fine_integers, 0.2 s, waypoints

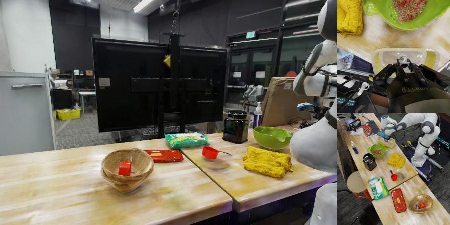R 159 -426 74, 0 1 -100, 29 -96 -1, 32. Camera -55 590 352, 80 -57 -19, -58 -82 1
15925,-42576,7437,-31006,-4647,-18,3203

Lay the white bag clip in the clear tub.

16157,-43202,4702,-31036,-4708,-51,34
